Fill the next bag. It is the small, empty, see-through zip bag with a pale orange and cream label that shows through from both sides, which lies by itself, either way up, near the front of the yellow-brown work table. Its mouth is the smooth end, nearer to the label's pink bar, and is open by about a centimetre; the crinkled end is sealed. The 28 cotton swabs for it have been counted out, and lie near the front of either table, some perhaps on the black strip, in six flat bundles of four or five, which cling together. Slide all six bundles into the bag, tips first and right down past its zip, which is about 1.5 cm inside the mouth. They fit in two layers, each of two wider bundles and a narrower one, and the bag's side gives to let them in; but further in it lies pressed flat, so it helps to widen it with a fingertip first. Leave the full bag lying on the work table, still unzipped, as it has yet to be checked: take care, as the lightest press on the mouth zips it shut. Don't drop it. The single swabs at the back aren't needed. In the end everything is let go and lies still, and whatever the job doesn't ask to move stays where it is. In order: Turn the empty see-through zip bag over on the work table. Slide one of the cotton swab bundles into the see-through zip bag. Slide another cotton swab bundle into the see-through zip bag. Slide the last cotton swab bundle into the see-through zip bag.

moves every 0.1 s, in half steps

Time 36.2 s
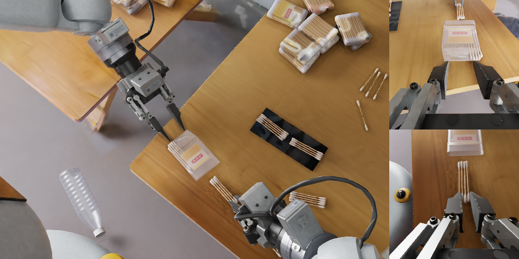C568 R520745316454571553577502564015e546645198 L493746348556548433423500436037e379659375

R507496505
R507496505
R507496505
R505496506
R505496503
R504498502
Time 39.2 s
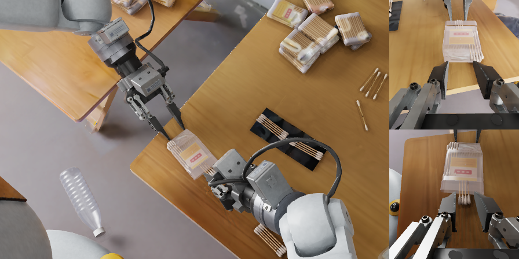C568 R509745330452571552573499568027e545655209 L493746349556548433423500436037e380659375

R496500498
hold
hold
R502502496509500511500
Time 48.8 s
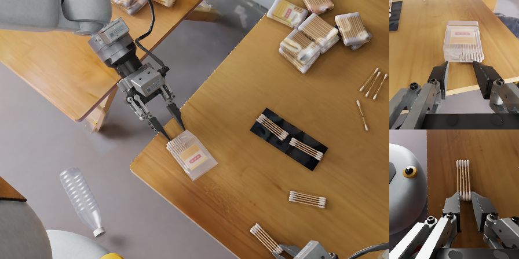C568 R539744293450568553574502568018e541643188 L493746349556548433423500436037e380659375

R462458563500508497490
R447468586500512494490
R435480591502508496490
R436490588502506496490
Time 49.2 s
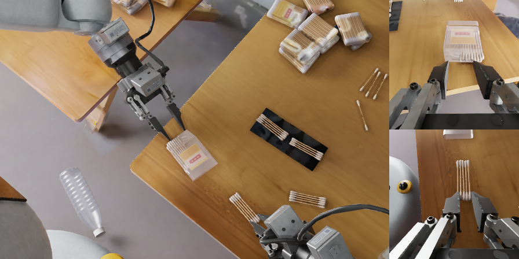C568 R528742307456571555579501562018e540646189 L493746349556548433423500436037e380659375

R454504567e487550522
R469508550504502499490e484546519
R492508531
R503506519
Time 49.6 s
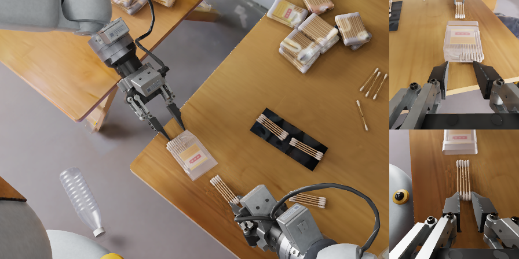C568 R521745315456571556579501561018e538654193 L493746349556548433423500436037e380659375

R511500509
R511496507
R511494507
R511494507
R511492507
R511492507
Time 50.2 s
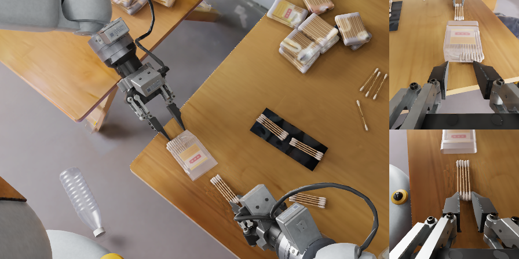C568 R521745316457571556579500561018e538654193 L493746349556548433423500436037e380659375

R509494505
R507496505
R505496503
R504498502
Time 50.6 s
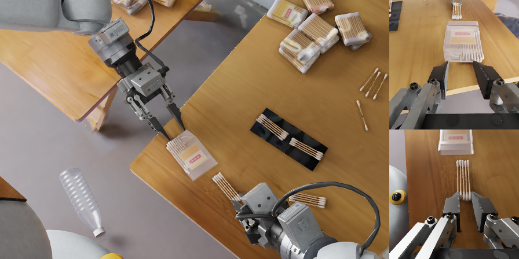C568 R522744316457571556580500561019e538654193 L493746349556548433423500436037e380659375

hold
hold
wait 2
R498500504500500500506
R496500508
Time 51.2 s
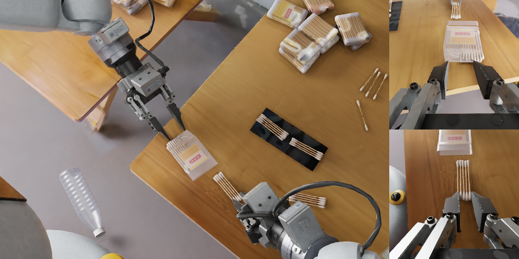C568 R522744317457571557580499560019e538654193 L493746349556548433423500436037e380659375

R489500515
R484500519498502501500
R480500522
R477500525
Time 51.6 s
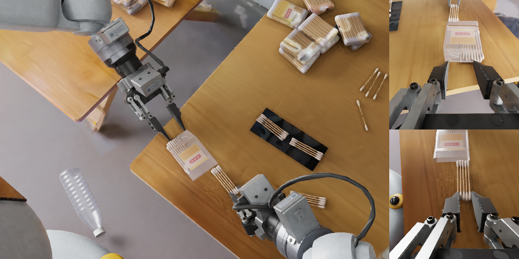C568 R520744320458571557581500559019e538656195 L493746349556548433423500436037e380659375

R478502524
R480504520
R486504514
R489502509
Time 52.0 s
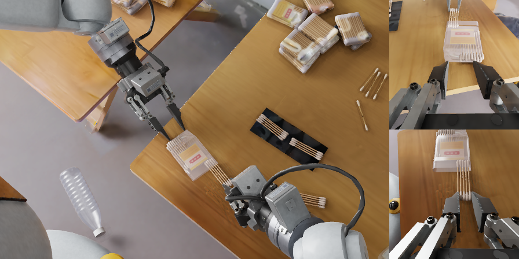C568 R518744324458571557580500560019e537659198 L493746349556548433423500436037e380659375

R494502508
R495504507
R495504507
R495504507
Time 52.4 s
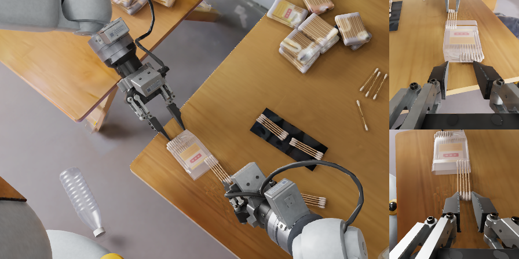C568 R517744326458571557580500559019e537660199 L493746349556548433423500436037e380659375

R489504512
R486504514
R480502520
R471500524
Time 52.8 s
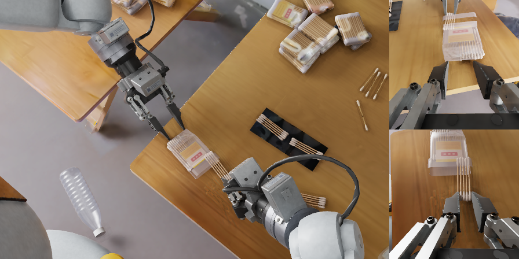C568 R517746328459572556581500559019e537661201 L493746349556549433423500436037e379659375

R466496528
R465494530
R474494519504498502514 L499500496
R474492516504496502509 L500500494
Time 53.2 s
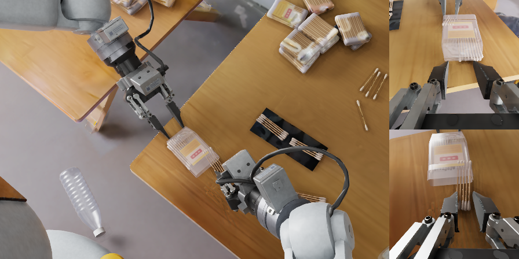C568 R514745331459571557581500559025e536664203 L493746349556549433423500436037e379659375

R481494505501496502505 L500500494
R493500501
R494502500e492508499
R494502500
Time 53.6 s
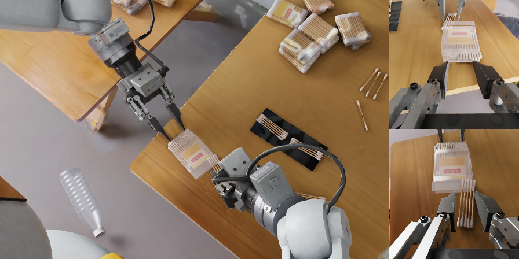C568 R512745332458571557580500560028e536665203 L493746348556548433423500436037e379659375

R497502497511500509500
R505502493523500518500
R515514480533502527500
R522516476542502535500
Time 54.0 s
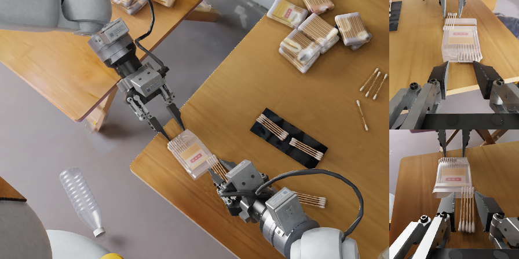C568 R512742331447549569579499561028e532667201 L493746348556548433423500436037e379659375

R522524474534502531478
R523526478525502523478
R517518489513502512486
R510516494e484516506
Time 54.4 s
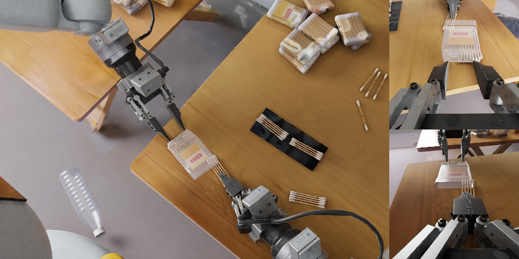C568 R514745328442529576579500561002e527673203 L493746348556548433423500436037e379659375

R505508496
R502508496
R499508496
R499508496
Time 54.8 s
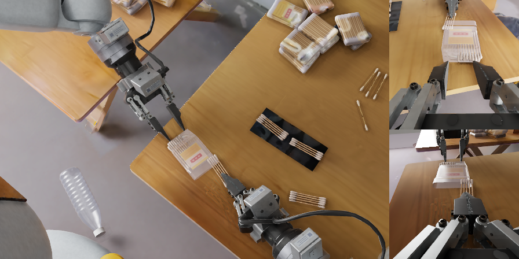C568 R515745329442528576580500561002e526674204 L493746348556548433423500436037e379659375

R499508496
R499506496
R499506496
R499506496
R499506496
R499506496
R500506497
R500506497
R500506497
R500506497
R500506497
R500506500
R500506506
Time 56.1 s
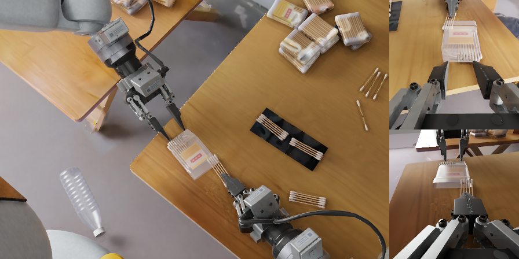C568 R515745329442528576580500561001e526674204 L493746348556548433423500436037e379659375

R493506514
R487504522499500498505
R478504524499498498505
R468504524500498500505
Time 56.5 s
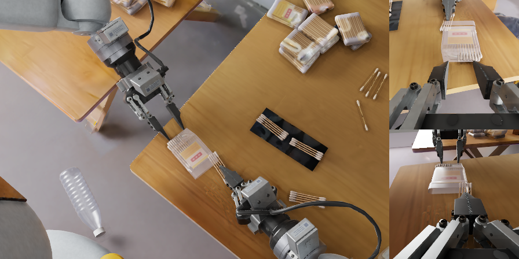C568 R514745333442529577580499560001e526676206 L493746349556548433423500436037e379659375

R464504522498498501505
R463504521498498501505
R469504516499498498505
R472504510498498501505
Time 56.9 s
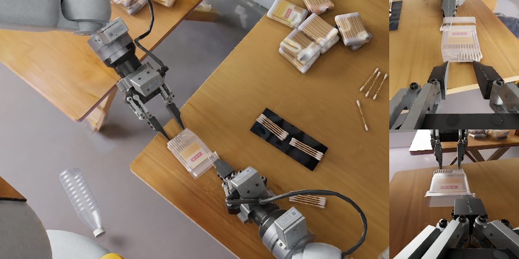C568 R510745337443529577580499560001e525677207 L493746349556548433423500436037e379659375

R478506502498498501505
R483506499498498501505
R486506496498496501505
R487504497498496501505
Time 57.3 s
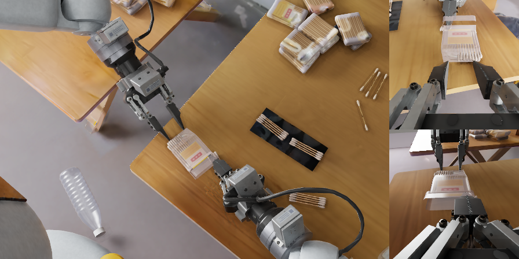C568 R509745338443529577580499560001e525677208 L493746349556548433423500436037e379659375

R489504496498498501505
R489504496500498500505
R489504496500498500505
R491504495498498501505
R491504495498498501505
R492504496498498501505
R492504496
R492504496
R492504496
R492504496
R492504496
R492504496
R497504490
R501502483
R515500469
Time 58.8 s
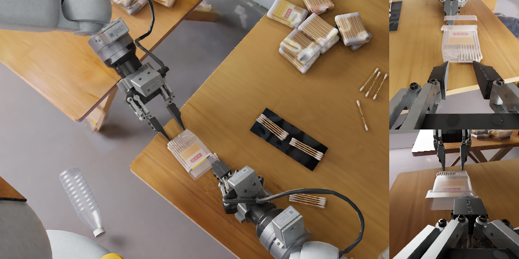C568 R508745336441529576579500561002e525677207 L493746348556548433423500436037e379659375

R528496456
R542482454497500497532
R548466457499498496532
R562458469494486490523
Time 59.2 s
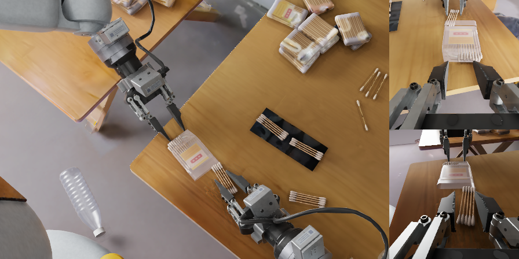C568 R515743326439533572577502564030e529671203 L493746348556548433423500436037e380660375

R576458478487478485507
R599466490484472477500
R605482485480464473500
R612486490481464471500
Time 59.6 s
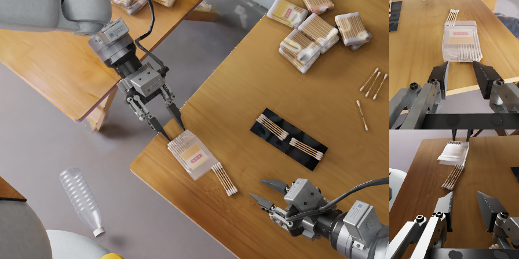C568 R533740320432553550560501580034e540664213 L493746348556548433423500436037e379659375

R610486494483466470500
R607486491486464468500
R606484492489464468500
R602488490491466468500
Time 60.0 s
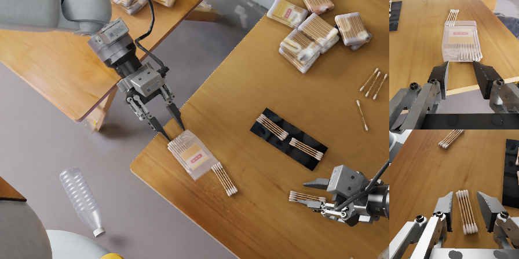C568 R554739316436573525537500593034e549654231 L493746348556548433423500436037e379659375

R598494483489466468500
R568494487494476477500
R544492497497484484500
R520496499499492493500e507480518
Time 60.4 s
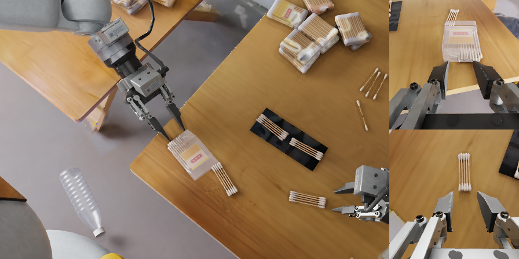C568 R567739313445583512523501597034e554644240 L493746348556548433423500436037e379659375

R505492509
R499492508
R498492510
R496492511
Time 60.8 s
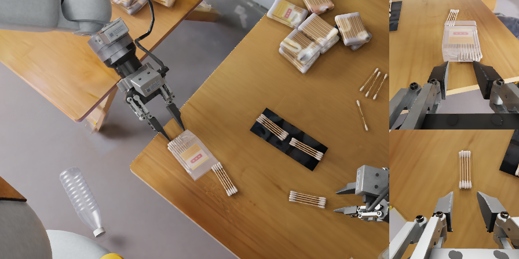C568 R568739313446583511522501597034e555642241 L493746348556548433423500436037e379659375

R496492511
R498494507
R500496506
R500498503
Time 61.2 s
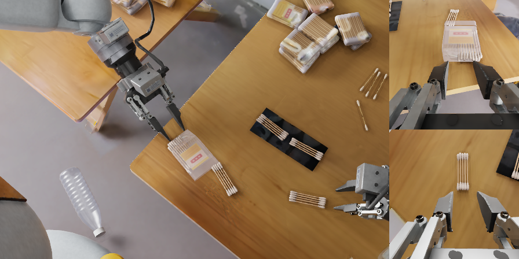C568 R567738313446583512522500598034e555642240 L493746348556548433423500436037e379659375

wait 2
R481500503501508504500
R464500501502518506500
R430504494503538510500
R398504494504552515500
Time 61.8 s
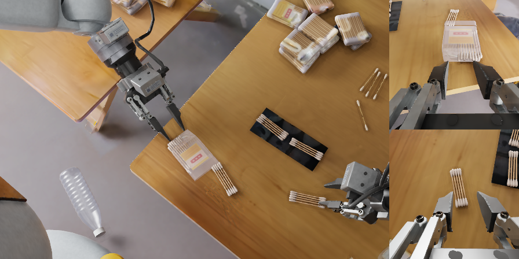C568 R559738315446580527544499590034e555641227 L493746348556548433423500436037e379659375

R372506490507554518500e484482357
R361504496511556517500
R363506490510554515500
R363506487510552515500
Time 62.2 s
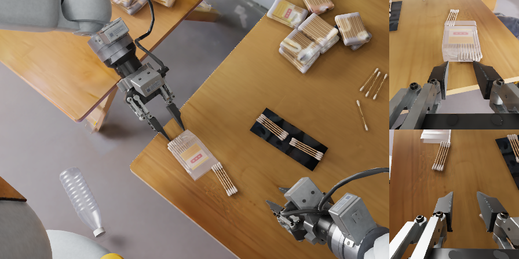C568 R536740316457571556578498562034e551637202 L493746348556548433423500436037e379659375

R396500491509538511500
R423500486504522507500
R466500494503510503500
R485502492
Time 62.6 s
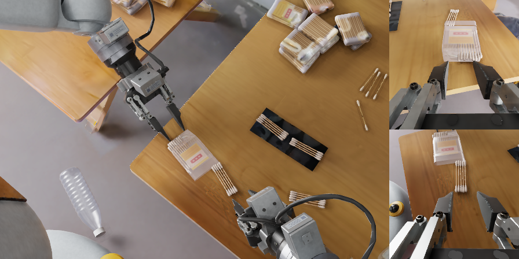C568 R523739316463567565587500550034e548635194 L493746348556548433423500436037e379659375

R500504494
R503504495
R502504496
R500504494
R502504496
R502502496
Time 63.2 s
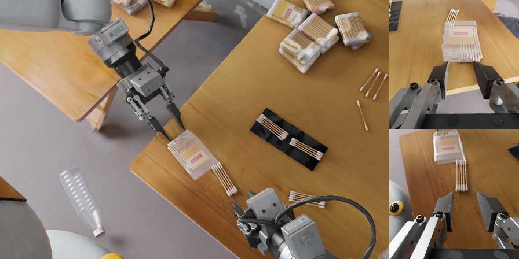C568 R523739315463567565587500550034e548635194 L493746348556548433423500436037e379659375

hold
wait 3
R495504507
R491508511
R484518521
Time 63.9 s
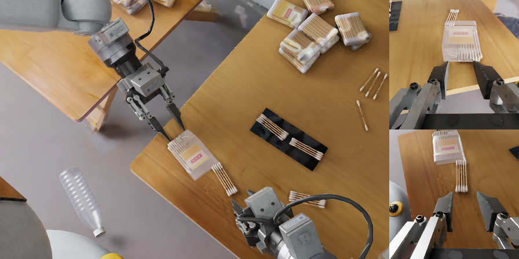C568 R523741317463567565587500550034e548636195 L493746348556548433423500436037e379659375

R478526526
R481528524
R486526517
R495520509
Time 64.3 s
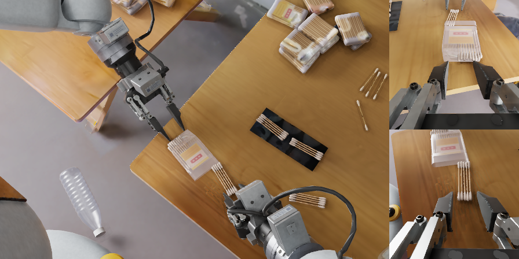C568 R519745321463567565587500550034e548641199 L493746348556548433423500436037e379659375

R497512505
R500506503500502500475
R498504504500502500475
R496502501498500501483
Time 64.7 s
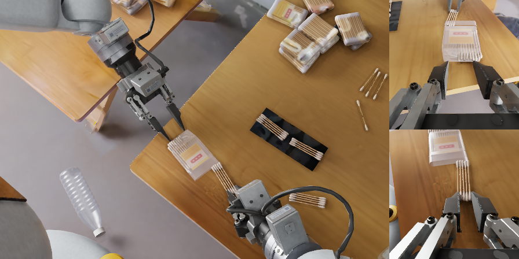C568 R520746321464567565587499549018e548642199 L493746348556548433423500436037e379659375

R496502501498500501492
R497502500498500501492
R497502500498500501492
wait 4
R500500497
R503500495
R507496489499494498490
